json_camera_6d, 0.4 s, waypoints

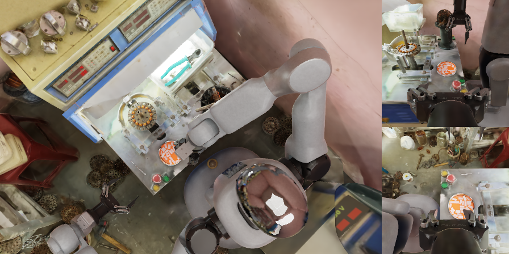R -34 117 1197, -26 35 90, -67 -73 9, 69. L -239 234 1185, 61 -47 64, 68 73 -10, 100. Camera 1344, -1 -13 -99
{"right": {"position": [-0.034, 0.117, 1.197], "rotation": [-0.694, 0.582, -0.423, -0.673, -0.734, 0.094], "gripper": 0.069}, "left": {"position": [-0.239, 0.234, 1.185], "rotation": [0.418, -0.495, -0.762, 0.675, 0.730, -0.104], "gripper": 0.100}}

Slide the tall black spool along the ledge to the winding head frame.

{"right": {"position": [-0.032, 0.119, 1.196], "rotation": [-0.693, 0.585, -0.421, -0.676, -0.731, 0.096], "gripper": 0.070}, "left": {"position": [-0.239, 0.234, 1.185], "rotation": [0.417, -0.496, -0.761, 0.675, 0.730, -0.105], "gripper": 0.101}}
